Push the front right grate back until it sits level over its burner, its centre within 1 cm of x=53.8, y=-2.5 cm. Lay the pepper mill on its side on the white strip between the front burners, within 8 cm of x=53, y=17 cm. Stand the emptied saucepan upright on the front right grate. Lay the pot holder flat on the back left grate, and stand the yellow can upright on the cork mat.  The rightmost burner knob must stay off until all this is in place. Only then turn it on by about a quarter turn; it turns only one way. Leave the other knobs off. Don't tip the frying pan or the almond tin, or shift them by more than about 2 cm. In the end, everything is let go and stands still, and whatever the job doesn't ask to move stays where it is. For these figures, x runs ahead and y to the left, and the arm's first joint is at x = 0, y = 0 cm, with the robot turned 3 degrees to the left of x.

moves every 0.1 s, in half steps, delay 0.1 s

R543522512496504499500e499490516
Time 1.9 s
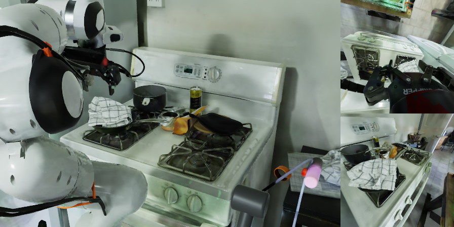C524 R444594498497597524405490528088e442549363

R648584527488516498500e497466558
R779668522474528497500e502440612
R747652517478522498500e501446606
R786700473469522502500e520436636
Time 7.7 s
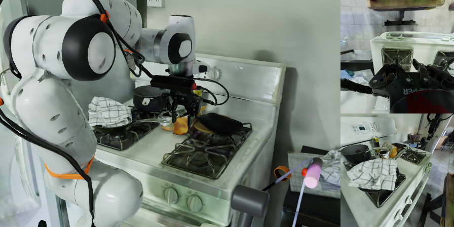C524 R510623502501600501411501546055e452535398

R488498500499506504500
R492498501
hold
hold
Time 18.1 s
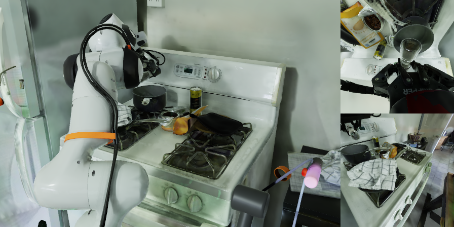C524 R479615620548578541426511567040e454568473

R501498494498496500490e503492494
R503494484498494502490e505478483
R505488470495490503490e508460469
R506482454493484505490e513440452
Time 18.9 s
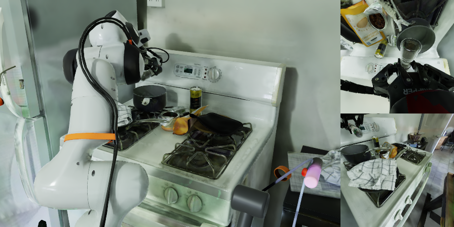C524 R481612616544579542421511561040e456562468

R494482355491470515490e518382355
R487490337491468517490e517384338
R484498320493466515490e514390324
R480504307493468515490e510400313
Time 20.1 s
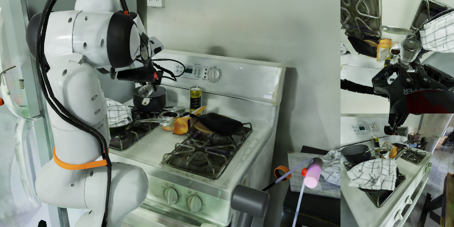C524 R481613558515585550404501528040e459535411

R479558327508484501490e472520332
R482556342508486499490e471526348
R485552361509488498490e470530364
R487544382509490498490e471530383
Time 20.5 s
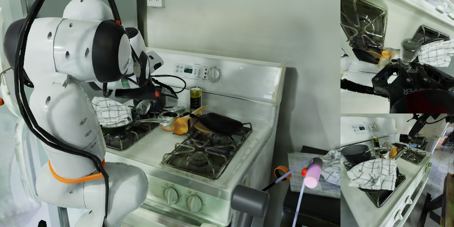C524 R479620538511584553402499521040e457536393

R489536402509492498490e473528402
R491526427507494497490e477524425
R495518448507496497490e482520444
R497512463
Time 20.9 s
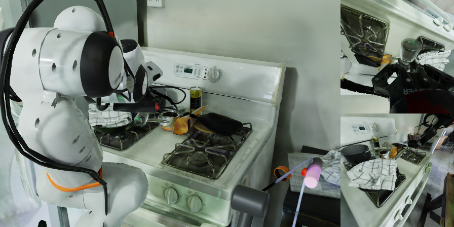C524 R478625527509583555402499518040e456538383

R497508471
R499508473
R498508475
R498508475
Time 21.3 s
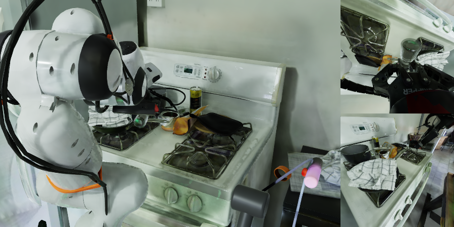C524 R478625526509583555402499518040e455539381

R498506477
R499504484
R500500490
hold
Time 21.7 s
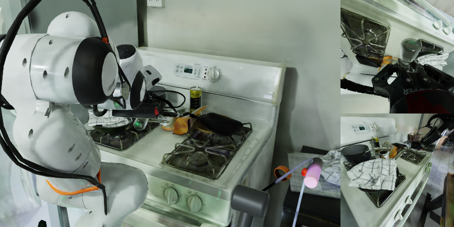C524 R478626523509582557401500517040e454540378

hold
R499500504
R499502506
R499502506
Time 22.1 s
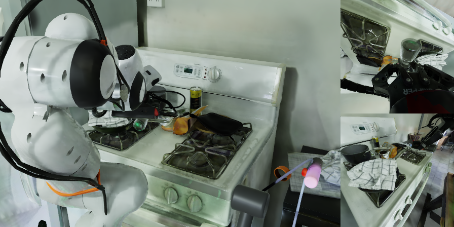C524 R477626523510582557401500517040e454540377

R499502506
R501502504
R501502504
R501502504
R501500506
R501498506
R501498504
R501496504
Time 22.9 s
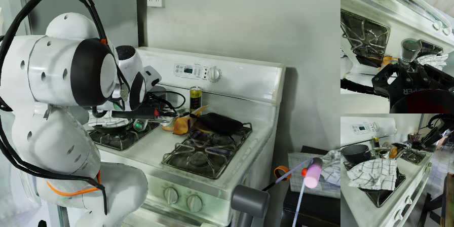C524 R477626523509582557401500517040e454540377

hold
hold
hold
hold
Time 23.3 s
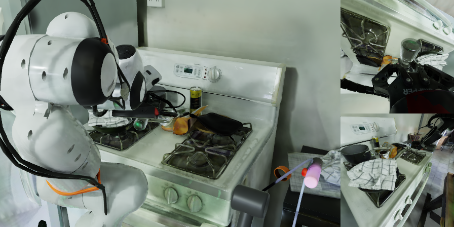C524 R478626523510582557401500517040e454540379

hold
R500530500
R500558500
R500586502
R500604500
R502612498
R502582498
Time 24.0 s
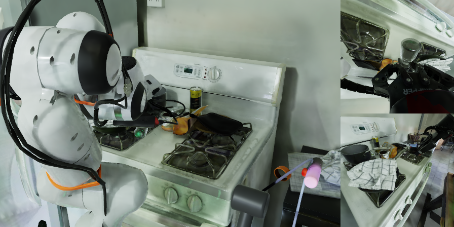C524 R477636524509582557401499517040e455537386

R503580505
R502578513
R501580514
R504576533
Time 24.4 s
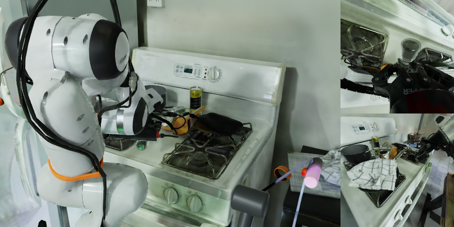C524 R478648526509582557401499517040e457535399

R506570554
R508558567
R509552573
R506546558
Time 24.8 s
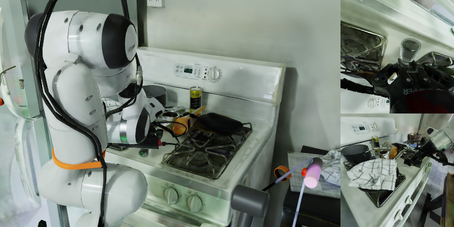C524 R480657531510582556401500517040e459535415

R502542543
R500528524
R497514514
R497504506500498498519
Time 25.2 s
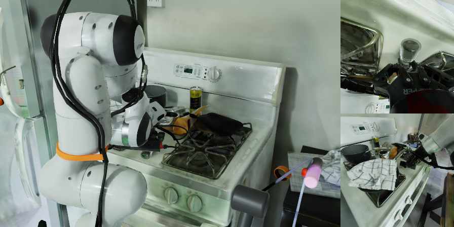C524 R480663538509582556402499518040e461537426

R496504497500498498519
R495502495500498498519
R495502495500498500512
R497504493
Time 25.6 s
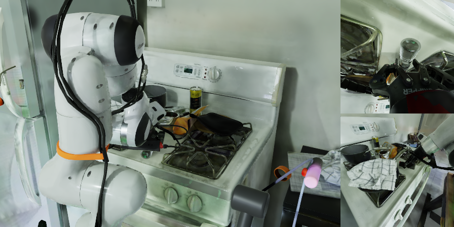C524 R480663539510582557402499518057e461537427

R499504494
R499502494
R497502495
R497500495
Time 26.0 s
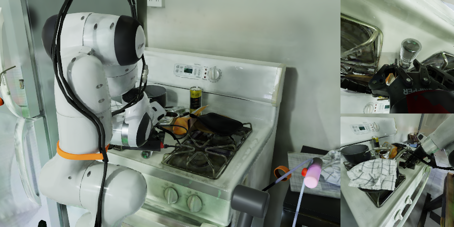C524 R480664538509582556401500517059e461537427

R497500495
hold
hold
R500472490
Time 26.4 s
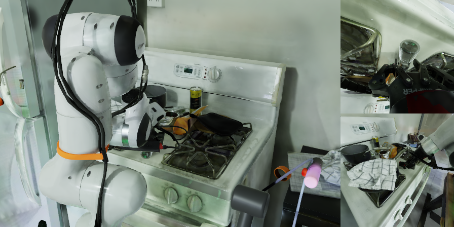C524 R480664538509582556402499517059e461537427

R497448481
R494412468
R488384455
R483356450
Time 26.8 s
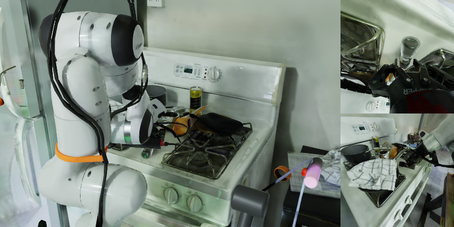C524 R481658537510581557402499518059e460536421

R481340448
R483334460498498500488
R487336473498498502488
R490358490498498502484
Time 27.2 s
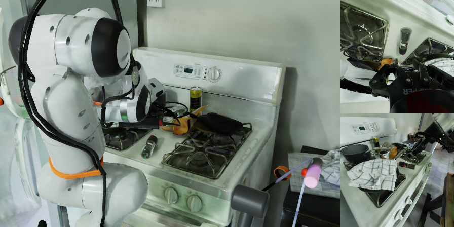C524 R480637533510581557402500518052e457535398

R491380502498498502494
R491424506498498502495
R491462506
R489488506495498503500
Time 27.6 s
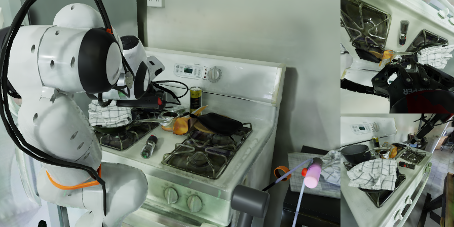C524 R481620532511580558402500518041e455537385

R489496504493498503500
R489496504493498503500
R489496506495498503500
R488494508
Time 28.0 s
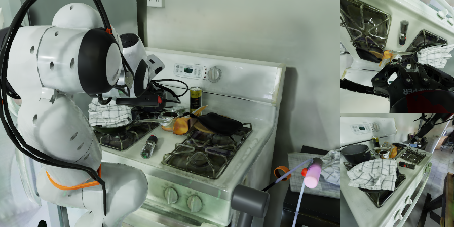C524 R480619532511581557402500518041e455537385

R493498507
R495500505
hold
hold
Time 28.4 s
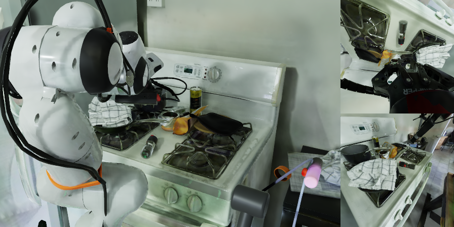C524 R479618533510582557402500518041e455537385

hold
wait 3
R502498502e500500502
R502492513498500500500e502496513
R505484529498502502500e505492529
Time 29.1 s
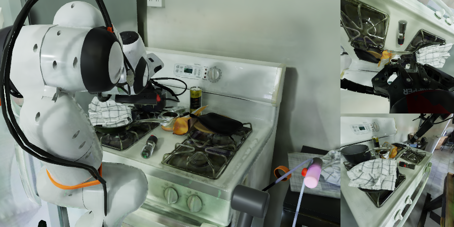C524 R479619533509582556402499518041e455537386

R507476550496504501500e507488550
R509470573493508503500e511486573
R509468593491512504500e513484596
R510466612489516506500e515486617
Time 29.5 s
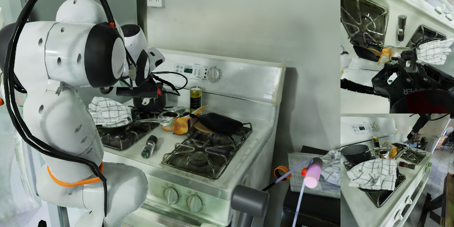C524 R480614539509583555402498519041e456536391

R513468626487518506500e518490635
R515472639485520503500e517496650
R515476649485522503500e517506662
R516482655486524501500e518516670
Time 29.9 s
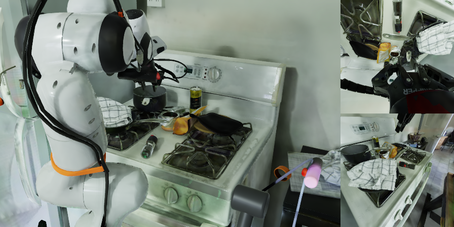C524 R481609554510586549404495527041e458535407

R516490657486526501500e517528674
R516498655486528501500e517542674
R517506652486528501500e515554672
R516512645488530500500e515564665
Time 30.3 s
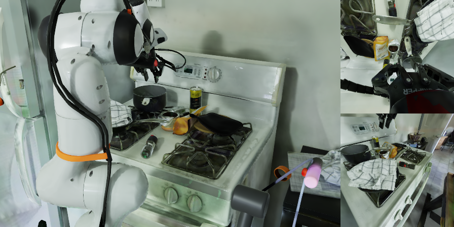C524 R482607574512590542408495538041e460538428

R518518637490530500500e512574659
R517522627490530498500e510582648
R516526613490530498500e508586636
R518528601492528497500e508588623
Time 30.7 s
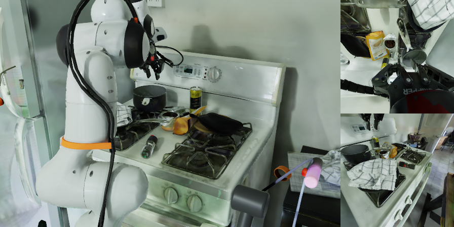C524 R482610591515593534413496549041e462546448

R516528588494526497500e507586609
R517526574496524497500e505582592
R517522562496522497500e504574578
R516516548498518498500e503562562
